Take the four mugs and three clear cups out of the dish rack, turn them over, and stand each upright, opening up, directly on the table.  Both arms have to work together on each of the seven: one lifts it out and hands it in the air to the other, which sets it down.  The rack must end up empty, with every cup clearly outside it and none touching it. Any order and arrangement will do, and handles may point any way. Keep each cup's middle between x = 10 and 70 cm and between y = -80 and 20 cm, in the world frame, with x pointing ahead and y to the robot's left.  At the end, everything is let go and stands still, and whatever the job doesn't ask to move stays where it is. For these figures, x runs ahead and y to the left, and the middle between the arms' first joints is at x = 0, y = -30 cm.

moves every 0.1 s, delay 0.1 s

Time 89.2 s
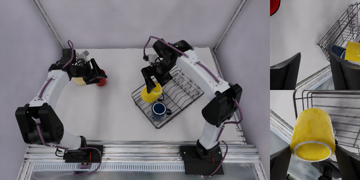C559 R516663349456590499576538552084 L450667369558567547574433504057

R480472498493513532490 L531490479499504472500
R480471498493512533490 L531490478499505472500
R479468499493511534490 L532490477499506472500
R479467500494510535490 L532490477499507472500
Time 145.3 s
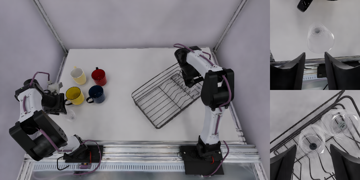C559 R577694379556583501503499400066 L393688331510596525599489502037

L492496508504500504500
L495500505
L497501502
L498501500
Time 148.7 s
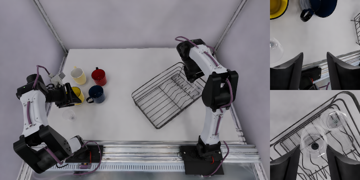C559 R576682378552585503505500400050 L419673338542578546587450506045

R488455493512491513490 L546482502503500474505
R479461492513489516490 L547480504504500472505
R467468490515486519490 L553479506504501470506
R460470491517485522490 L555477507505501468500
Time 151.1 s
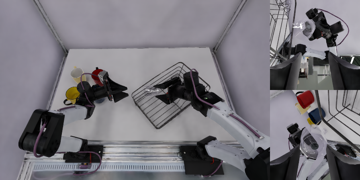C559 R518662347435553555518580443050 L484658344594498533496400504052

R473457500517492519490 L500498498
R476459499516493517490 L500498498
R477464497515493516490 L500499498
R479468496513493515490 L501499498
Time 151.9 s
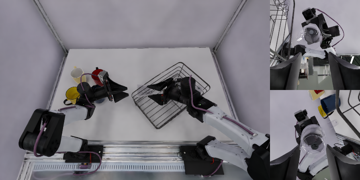C559 R509658345424534555508589455050 L484657344594496534495400503052

R484472496510494512490
R487473497509495510490
R489473498509496509490
R490472499509496509490
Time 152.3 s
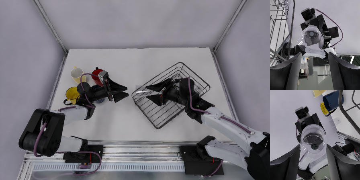C559 R507658344421530554505590457050 L484657344594496534495400503052

R491472499508496508490
R491474499508496508490
R492474499507496507490
R492476499507497507490
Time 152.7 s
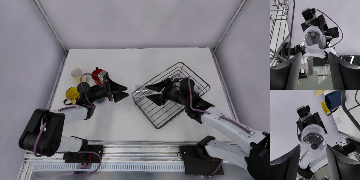C559 R507656344420528554504591458050 L484657344594496534495400503052

R494478500506498506490
R496481501506499505490
R498486502504499503490
R499490502503500502490
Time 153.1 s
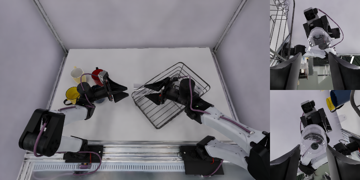C559 R505652343418522552501592462050 L484657344594496534495400503052

R500494502
R501499502
R501502501
R501502501
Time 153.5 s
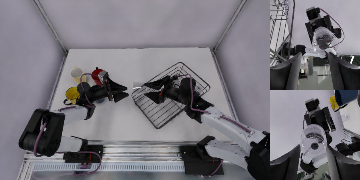C559 R505650344417520553499593464050 L484658344594496534495400503052

R501502501
R501502501
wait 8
L502500500
L504500500
L510500500
L515501501
L522501503
L525501506
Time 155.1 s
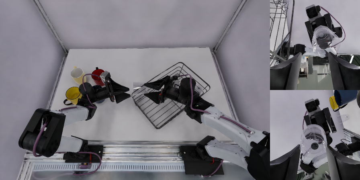C559 R505650344417520552500593464050 L487658342595496532495400503052

L525500509501497501500
L522497511502496500500
L516495512503496500500
L512496512503496500500
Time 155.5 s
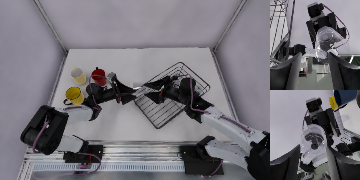C559 R505650344417520552500593464050 L495659341595498531496400505052

L507496511503497500460
L505495510503498500460
L503495509503498499460
R500497500 L503497507502499500486
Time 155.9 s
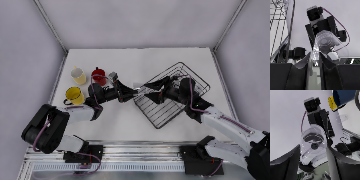C559 R505651344417521552501593463050 L496659342594498534496400505013

R500497500 L503497506502499500490
R500497500 L503497506503499500491
R500497500 L503497506503500500491
R499497500500500501527 L502497505503500500491
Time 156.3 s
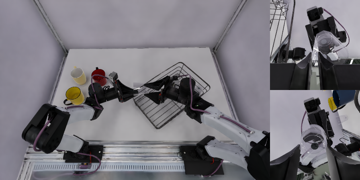C559 R505651344418521553501593463050 L497659343594498534496400506011

R499497499500499501527 L501497503503500500491
R500497497500498501525 L495497501503500501491
R502499497 L490497499501500501495
R509500500500500498500 L478498499500500504495
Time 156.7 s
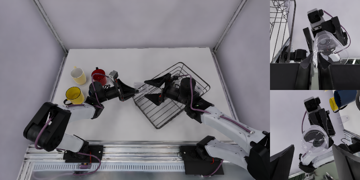C559 R505651344418521553499593463076 L497659344594498535497400503007

R515502501498502496500 L468497498500499507495
R525506506495505491500 L457499495500498513495
R531511509491508486500 L455505490499498517495
R536517510487510480500 L456513486497499522495
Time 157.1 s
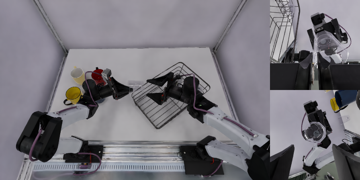C559 R509648345419522555499593462076 L488657346592503540505400498007

R539524508483511477500 L458520485495499524495
R542531507480512474500 L458526483492499526495
R545537506478513473500 L457530480490499527495
R546540505477513472500 L456531478489499527495
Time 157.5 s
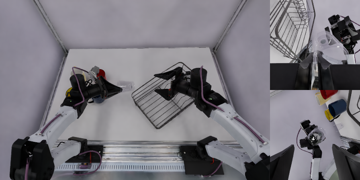C559 R519647350430537560507588453076 L475657346586522547528404494007

R547542504477513471500 L456530476490499527495
R548542503476513471500 L456530475490499527495
R549540502477513471500 L456530475490500528495
R551538501477513472495 L456530476490500527495
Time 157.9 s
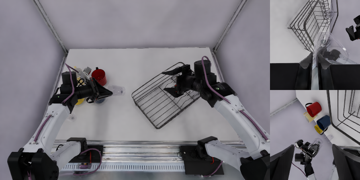C559 R530651355448560561516577438076 L462663344575546548553415499007

R551538499477513472495 L456530477490500527495
R552537498476513472495 L456533477489500527495
R552535496476513472500 L456533478489501527495
R553534496476513472500 L455532479490501526495
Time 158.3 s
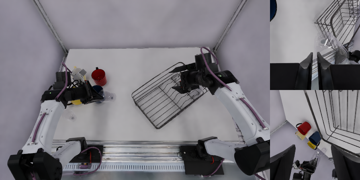C559 R541656359470578555521562424070 L449669341558567547575434501007

R554533494476513472500 L454531481490501526495
R543528490481509478500 L467523483491500518495
R543526489481508478500 L468523484491501517495
R545525488480509477500 L466523485491501518495
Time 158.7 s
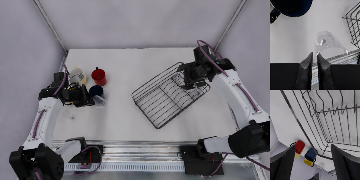C559 R551662363491589545520546414070 L438677338540581542589455502007

R539520489482507480500 L471520487492500514495
R542523490481508479500 L468523487492500515495
R544523487480509478500 L467526486491500516495
R540519487482509481500 L471524485491500514495
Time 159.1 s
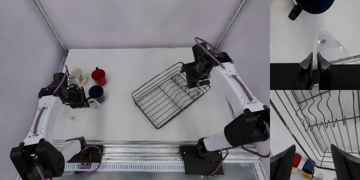C559 R559665365506593536519534408070 L429682337526589538596471500007

R544520489480510479500 L473532484490500514495
R547521487479512477500 L475538484491500514495
R553521490477513475500 L480544485492499511495
R554522488476514474500 L485543488494497509495
